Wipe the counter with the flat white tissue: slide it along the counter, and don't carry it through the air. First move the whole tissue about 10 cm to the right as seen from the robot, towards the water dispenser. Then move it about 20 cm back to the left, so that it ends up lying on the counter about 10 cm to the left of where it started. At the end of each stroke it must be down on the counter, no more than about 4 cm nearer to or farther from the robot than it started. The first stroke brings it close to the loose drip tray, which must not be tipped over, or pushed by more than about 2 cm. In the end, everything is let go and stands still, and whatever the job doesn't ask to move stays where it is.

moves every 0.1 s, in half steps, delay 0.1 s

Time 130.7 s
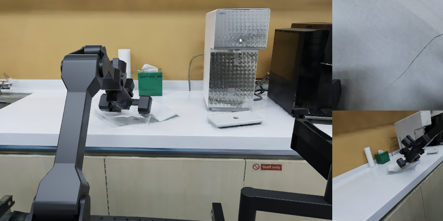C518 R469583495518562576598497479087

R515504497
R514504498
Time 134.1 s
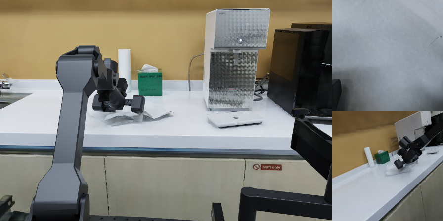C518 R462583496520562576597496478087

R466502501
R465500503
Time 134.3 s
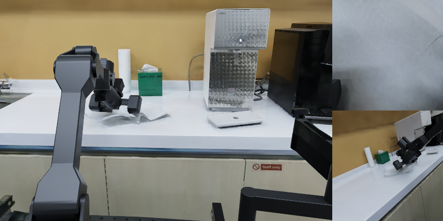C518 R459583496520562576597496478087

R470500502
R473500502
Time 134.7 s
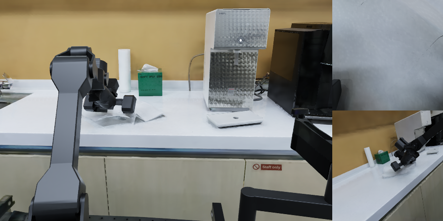C518 R454583496520562576597495478087

R465500503
R465500503
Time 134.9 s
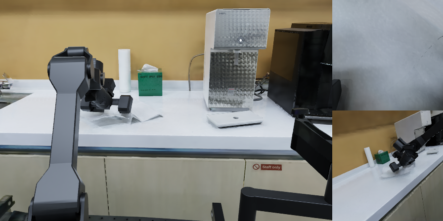C518 R451583496520562576597495478087

R466500501
R466502501
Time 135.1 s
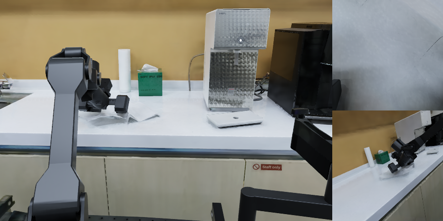C518 R448583496520562576597495478087

R472502500
R472500500
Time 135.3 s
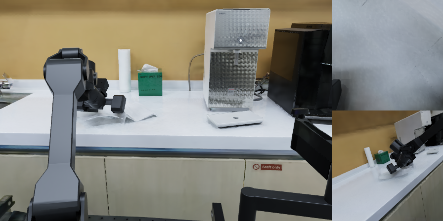C518 R445583496520561576597495478087

R469502501
R466500501
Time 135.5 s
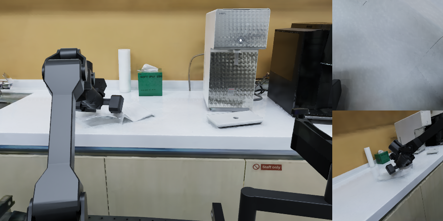C518 R443583497520561576597495478087

R463500501
R466500501
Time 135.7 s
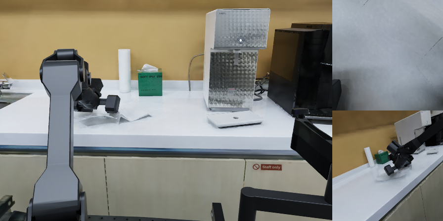C518 R440583497520561576597495478087

R464502500
R466502501
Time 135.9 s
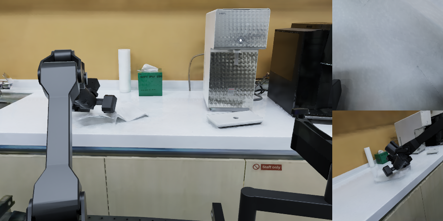C518 R437583497520561576597495478087

R472502500
R474502500
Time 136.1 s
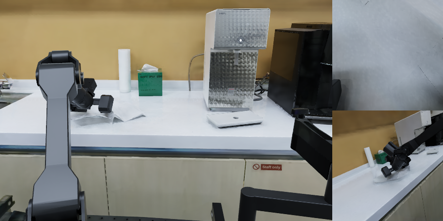C518 R434583497520561576597495478087

R476502501
R476500501
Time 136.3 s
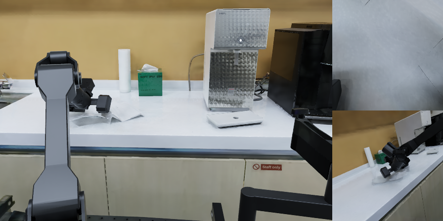C518 R432583497521561576597495478087

R477502500
R477502500
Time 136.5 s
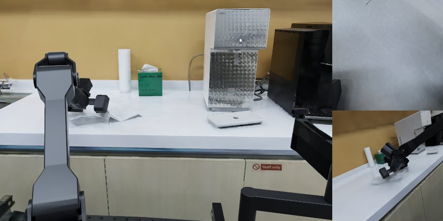C518 R430583497521561576597495478087

R479502501
R482502501
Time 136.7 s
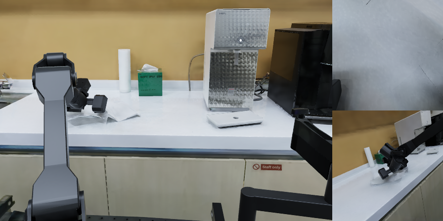C518 R429583497521561576597495478087

R484502500
R483502499
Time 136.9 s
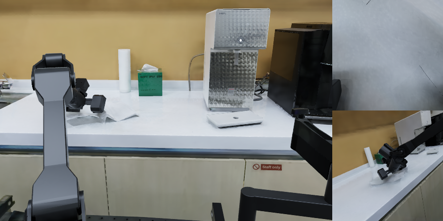C518 R428583497521561576597495478087

R486500499
R486502499
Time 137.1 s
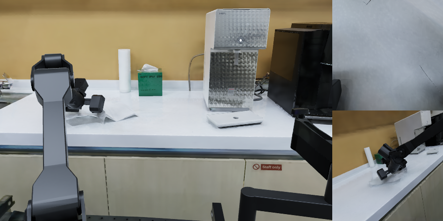C518 R427583497521561576597495478087

R487502500
R487502500
